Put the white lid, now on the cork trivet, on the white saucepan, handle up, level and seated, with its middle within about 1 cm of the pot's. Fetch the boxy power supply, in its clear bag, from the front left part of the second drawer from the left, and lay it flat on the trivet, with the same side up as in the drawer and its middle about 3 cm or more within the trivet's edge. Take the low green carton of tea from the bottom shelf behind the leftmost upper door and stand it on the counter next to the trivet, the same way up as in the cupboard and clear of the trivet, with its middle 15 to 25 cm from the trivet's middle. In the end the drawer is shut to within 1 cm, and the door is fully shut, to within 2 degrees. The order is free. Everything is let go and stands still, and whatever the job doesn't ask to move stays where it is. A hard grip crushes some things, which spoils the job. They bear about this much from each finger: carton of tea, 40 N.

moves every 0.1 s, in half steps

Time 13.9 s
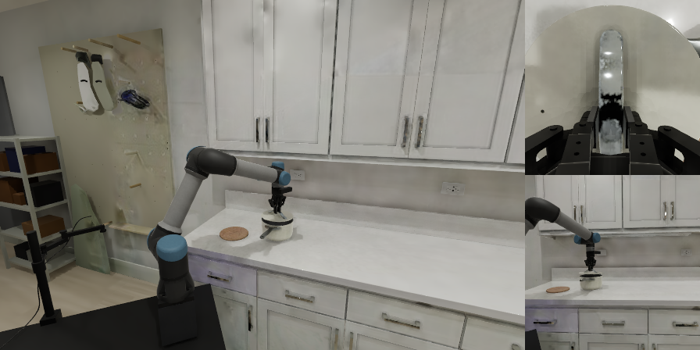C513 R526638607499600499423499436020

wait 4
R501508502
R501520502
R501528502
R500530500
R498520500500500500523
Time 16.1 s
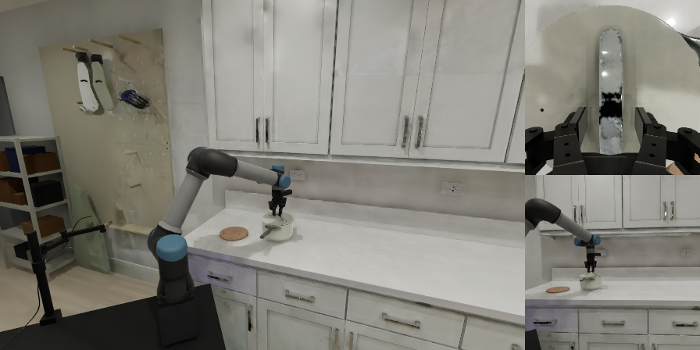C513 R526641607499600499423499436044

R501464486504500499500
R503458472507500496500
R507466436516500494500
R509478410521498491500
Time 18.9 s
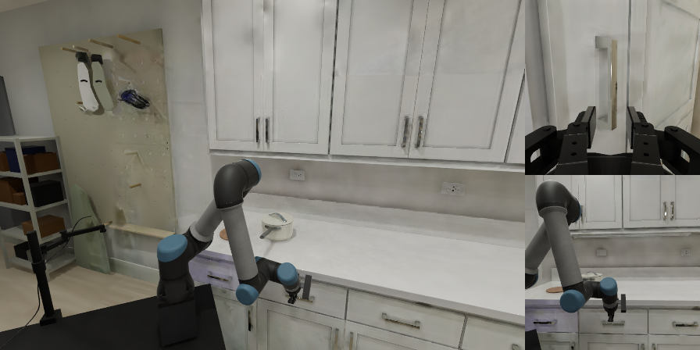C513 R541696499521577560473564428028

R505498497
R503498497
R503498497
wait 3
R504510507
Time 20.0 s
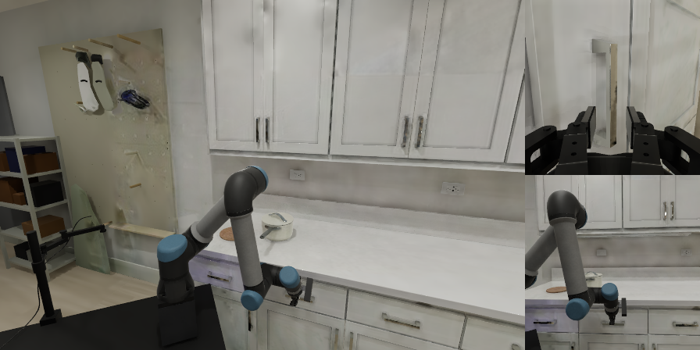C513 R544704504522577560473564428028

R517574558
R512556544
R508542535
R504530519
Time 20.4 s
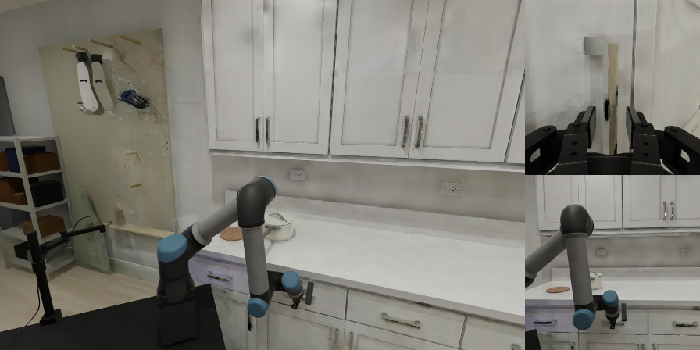C513 R547715512522577560473564428028

R501530513
R493520488
R486512472
R474506436
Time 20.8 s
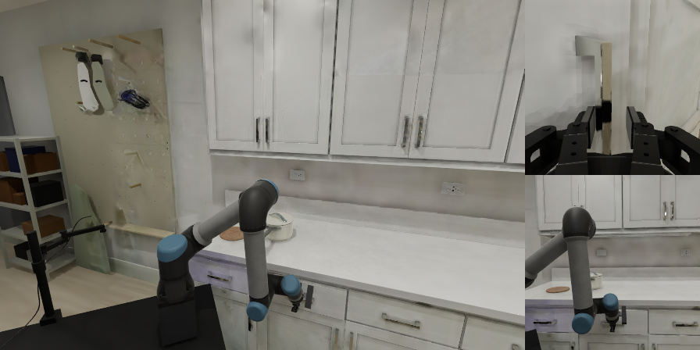C513 R547718511522577560474564428028

R465506414
R457504389
R454504382
R451504377
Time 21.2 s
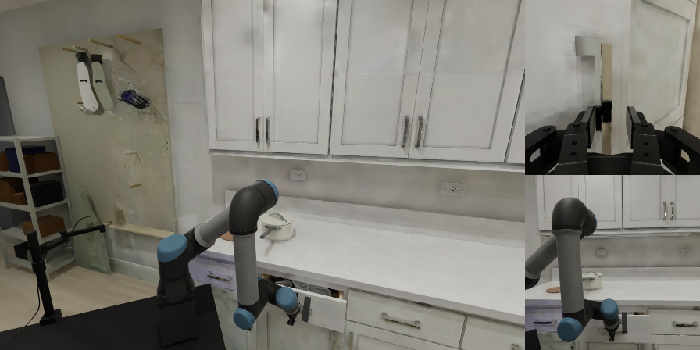C513 R539718490522577560474564428028

R451504379
R453502380
R453502380
R455502386
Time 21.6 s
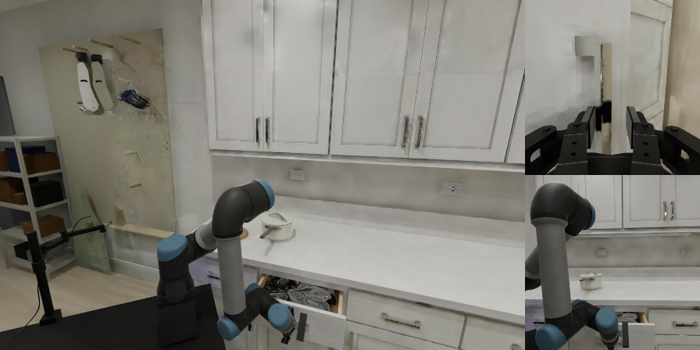C513 R532718471522577560473564428028

R458502393
R469502425
R480500448
R491500477
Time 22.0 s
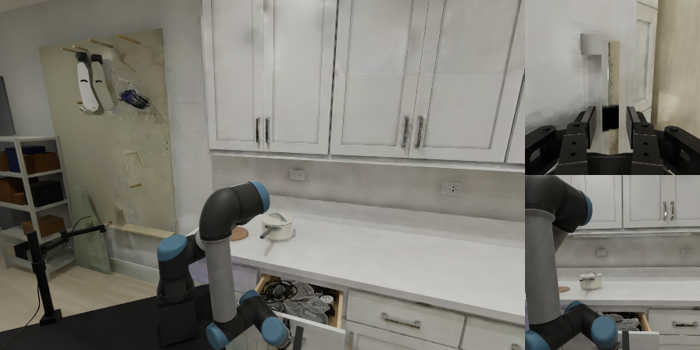C513 R526718455522577560473564428028

R496500489
hold
hold
R498490493
R495478488
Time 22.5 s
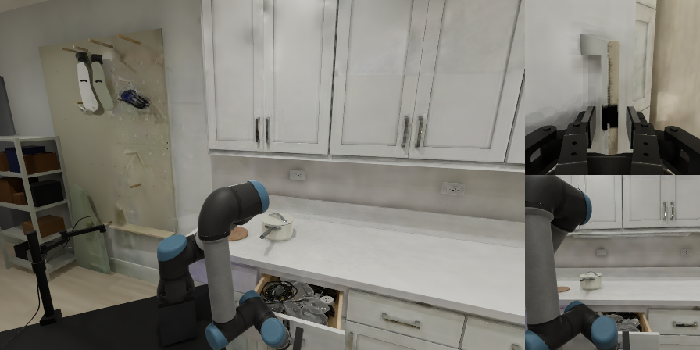C513 R526717454522577560473564428028

R491454479498500501500
R487438476494500501500
R486408488480500506510
R485388505469500511510
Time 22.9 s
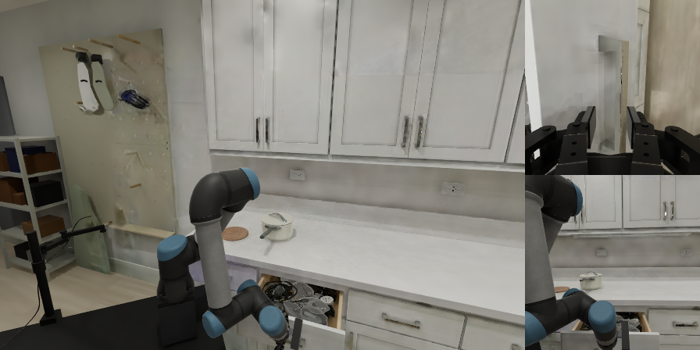C513 R524705451520582554472557423033

R481384537457494515520
R478396556456488514511
R474428592452478511521
R473450615453470509512
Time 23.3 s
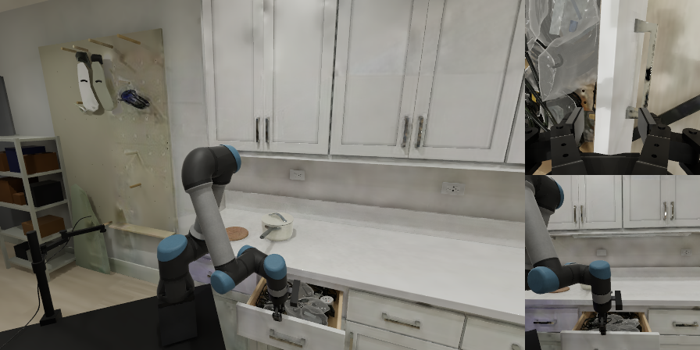C513 R520688459510594532474534410049

R468476634455466508522
R469484639457464508512
R472518625466472506517
R477542612474476504507
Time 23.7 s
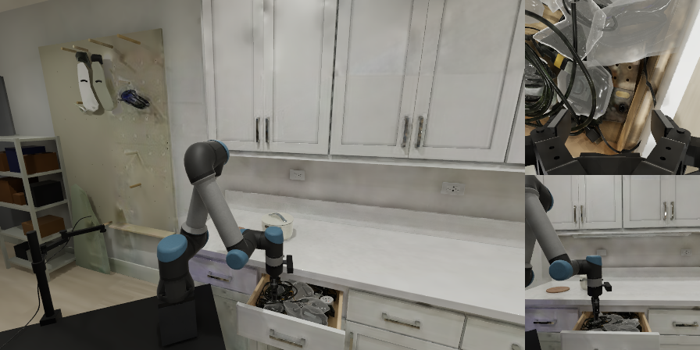C513 R515685484502600506494506400071

R485572581487488503506
R489582563493492502500
R494570535
R494548523
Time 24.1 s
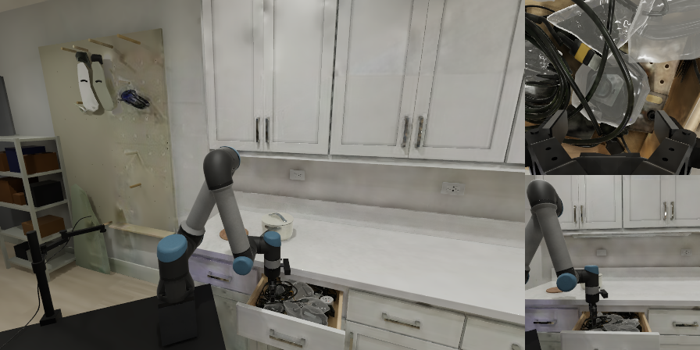C513 R513699496500600500500500400077

R498522510
R499510506
hold
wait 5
R498510500500508500500
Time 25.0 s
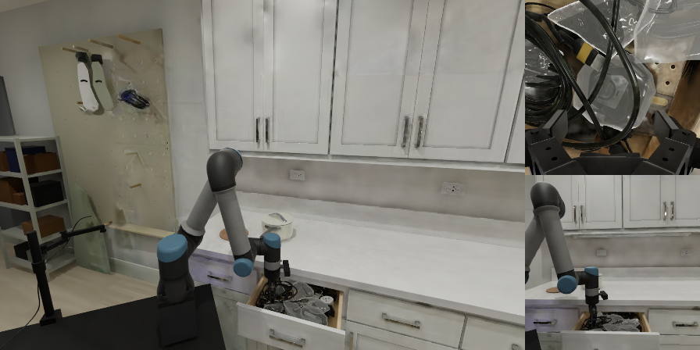C513 R513701497500600500499500400077

R497516497500514500500
R496532493500522500500
R496540491500524500500
R496548493500516500500
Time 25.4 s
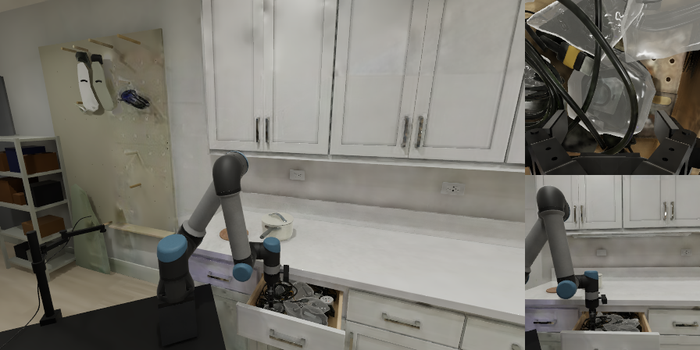C513 R513707496500600500487500401077

R497546497500506502500
R499542498
R499536498
R499530498
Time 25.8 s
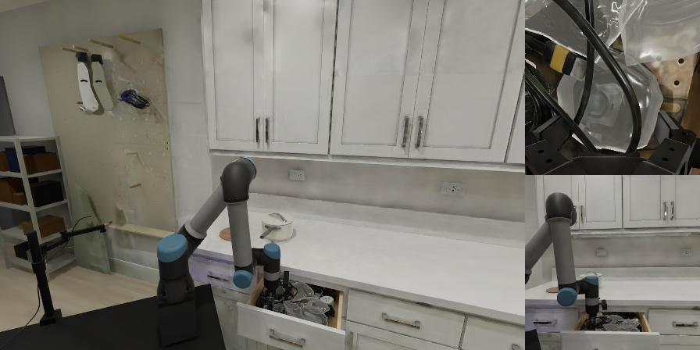C513 R512713496500600500486500401077

R499526498
R499516498
R499506498
hold
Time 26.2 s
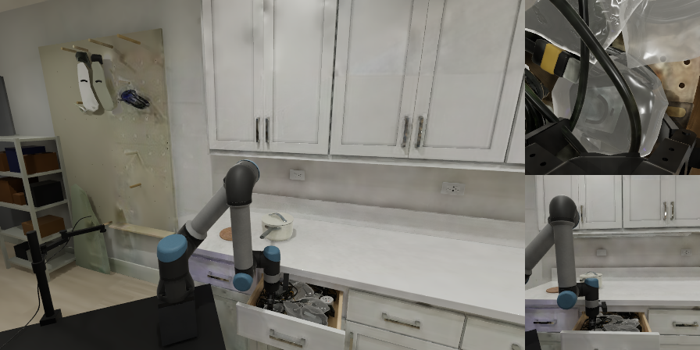C513 R512717496500600500486500401077

hold
R499486498
R499472498
R500444498
R500426498
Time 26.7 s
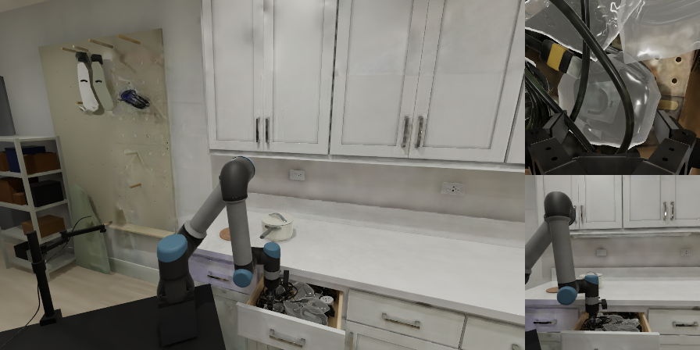C513 R512710496499600500486500401077

R500430500
R498448500
R498474500
R498488500
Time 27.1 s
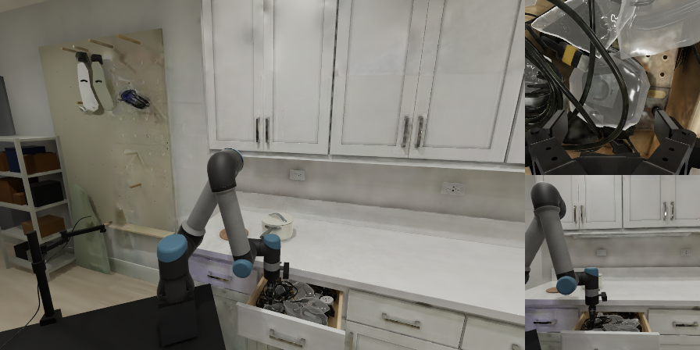C513 R512702496500600500486500401077

hold
hold
R498514500
R500526498
R500548500
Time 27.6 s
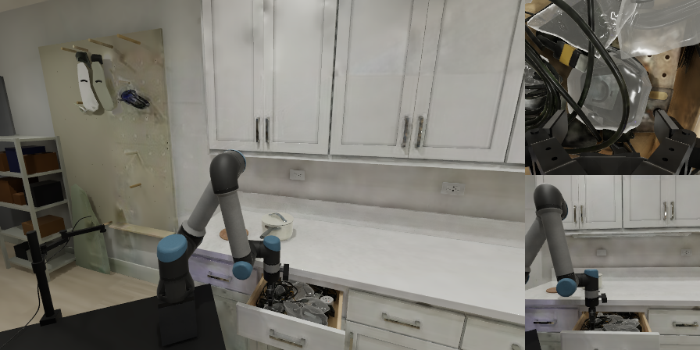C513 R512705496500600500486500401077

R500558500
R500556500
R500542498
R500532498
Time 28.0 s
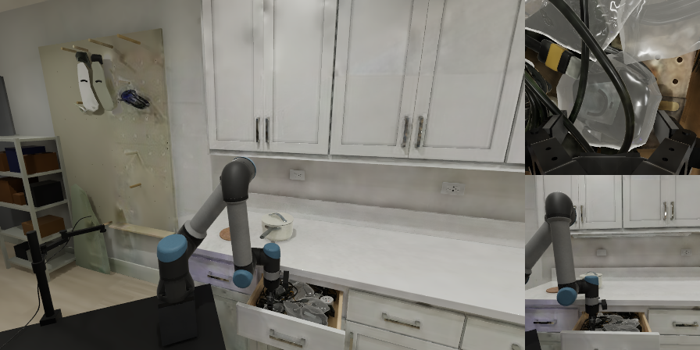C513 R512714496500600500486500401077

R500528500
R500518500
R500508500
hold
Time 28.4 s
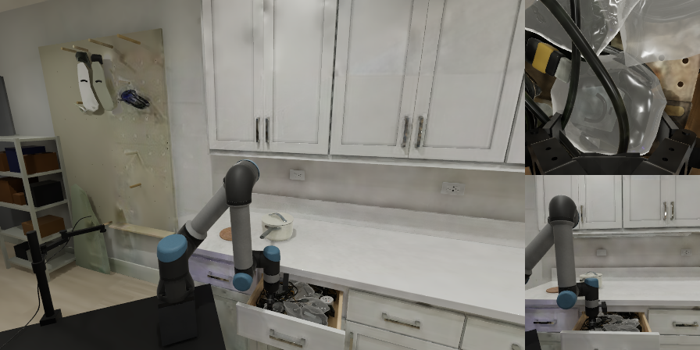C513 R512716496500600500486500401077

hold
R500500500500500500460
R500500500500500500460
R500500500500500500460
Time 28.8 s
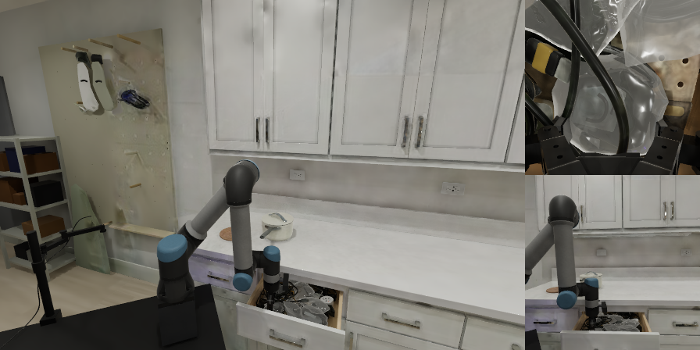C513 R512716496500600500486500401063

R500500500500500500467
R500484500500500500467
R500472500500500500467
R502432500
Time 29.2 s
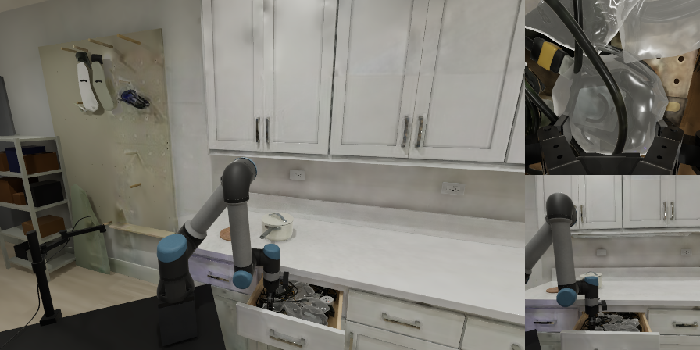C513 R512713496499600500486500401063

R502410500
R502372499
R500358500
R495344505
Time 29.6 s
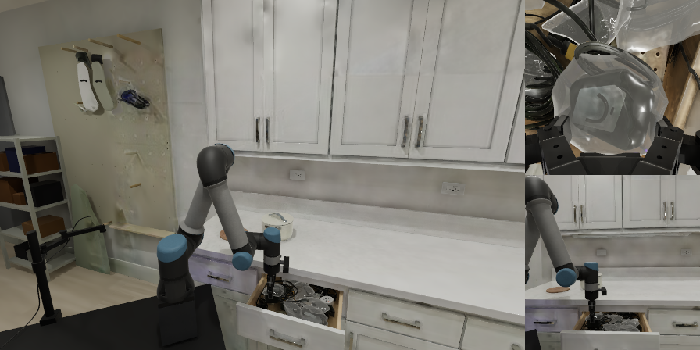C513 R512691496499600500486500401063

R489346512
R465362535
R446380555
R419412579
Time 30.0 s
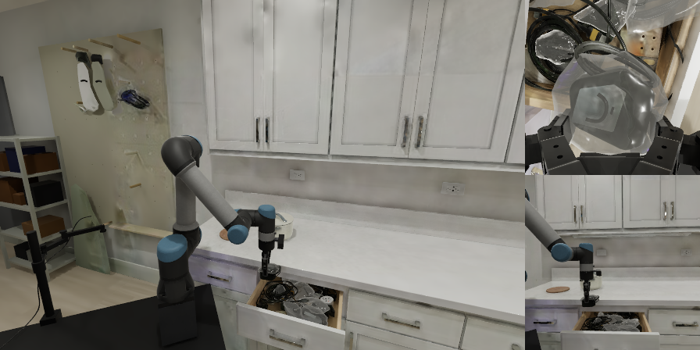C513 R506669501499600500486500401063

R406430591
R396448601
R397450603
R404458611
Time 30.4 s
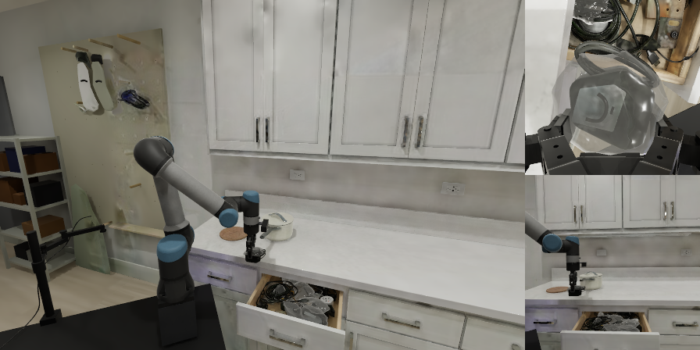C513 R486656521499600500486500401063

R410460618
R420468627
R427472633
R438478639
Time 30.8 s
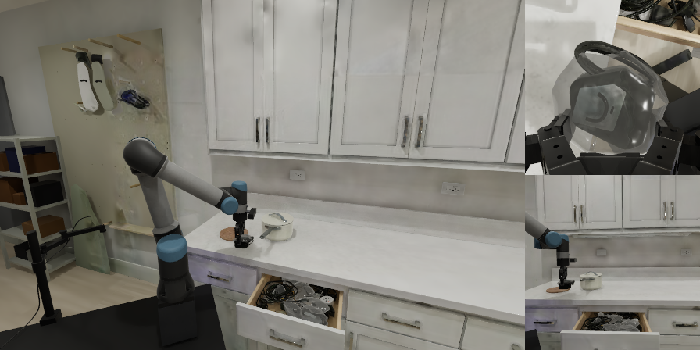C513 R472651544499600500486499401063

R445482643
R456488648
R460492649
R464494650
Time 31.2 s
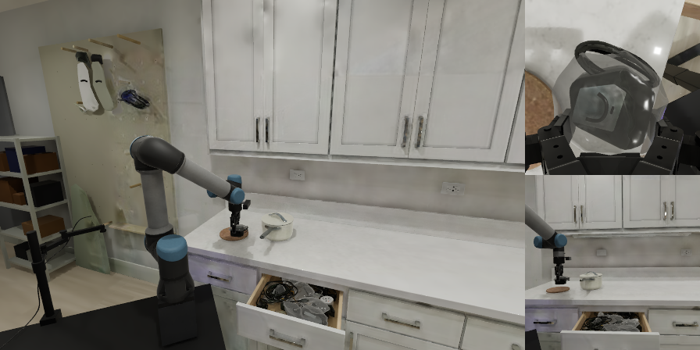C513 R464649571499600499486499401063

R464494650
R464496650
R462496649
R467516630
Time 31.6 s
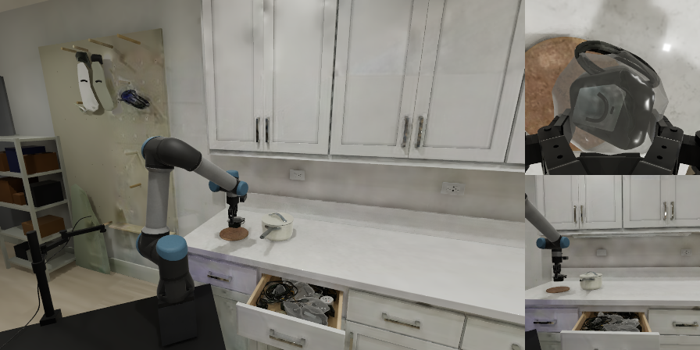C513 R457649598500600499486499401063

R472534610
R481566570
R487582546
R495574519
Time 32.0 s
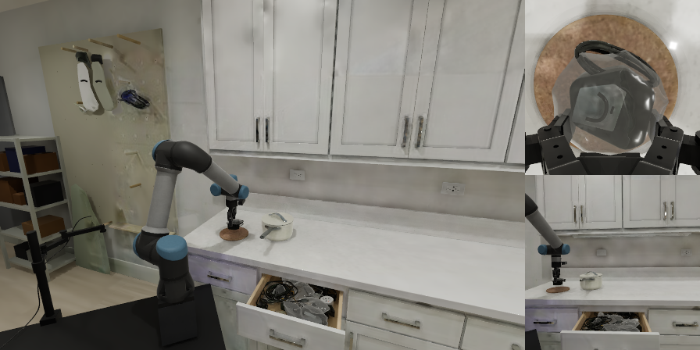C513 R455661611500600499486499401063

R496554509
R498534501
R496528499
R498514500
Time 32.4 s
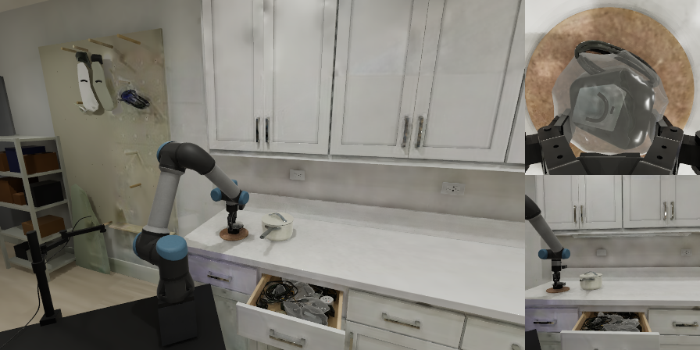C513 R455667612500600500486500401063

R496506499
hold
hold
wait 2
R498500500500502500522
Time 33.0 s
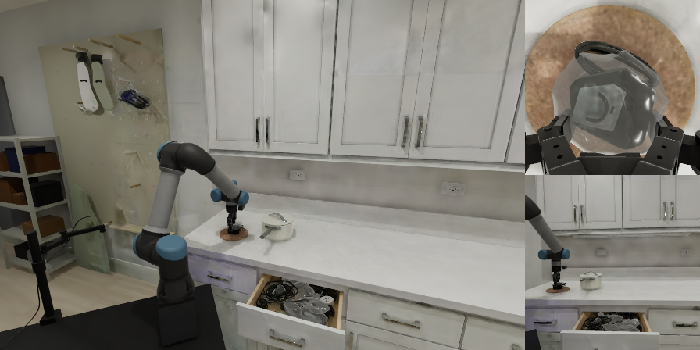C513 R454668611500600500486499401063

R500500500500502500522
R500488500500500500522
R500474500500500500517
R500438500500500498506
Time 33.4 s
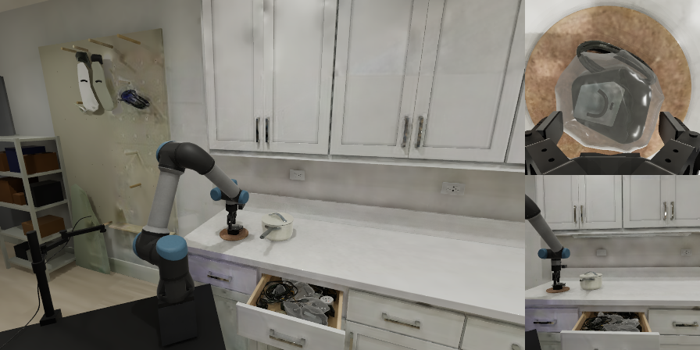C513 R454665611499600499485499401085

R502410499
R505402479
R508414457
R516446417
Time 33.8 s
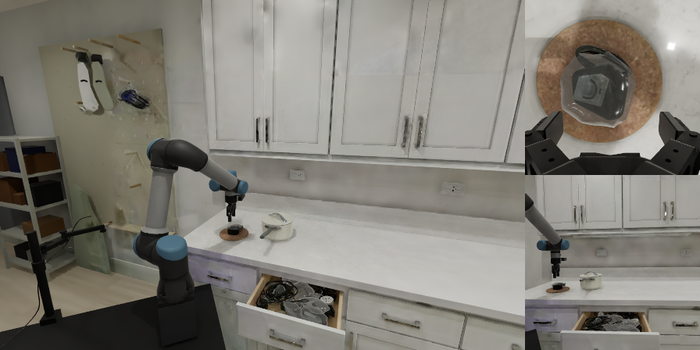C513 R455650606500600499486499401085

R521472388
R525496362
R527502354
R528506350
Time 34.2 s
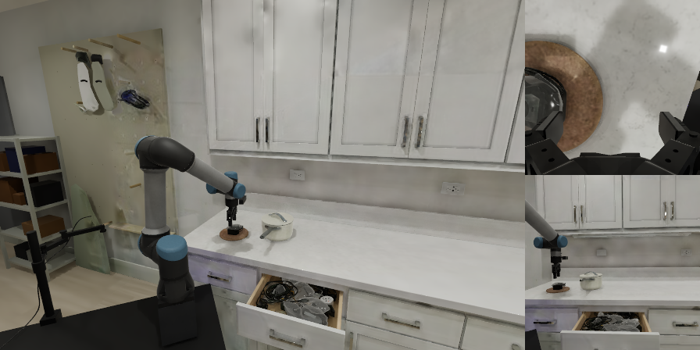C513 R458648585500600499486499401085

R528506350
R530508351500496500500
R531510351502492499500
R537516353503484497500
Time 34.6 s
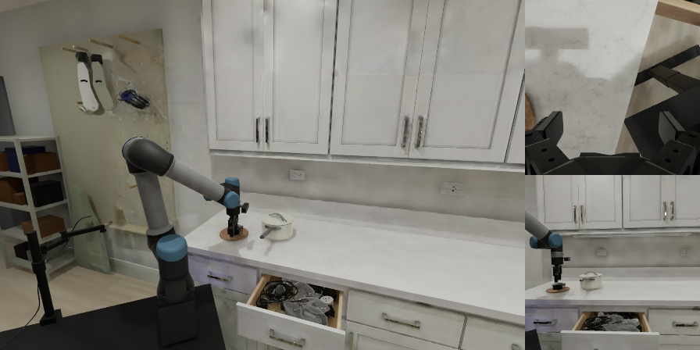C513 R464651554500600500489500401085

R541518354503480495500
R549524355504470493489
R550526358506464491489
R555532363507456489479
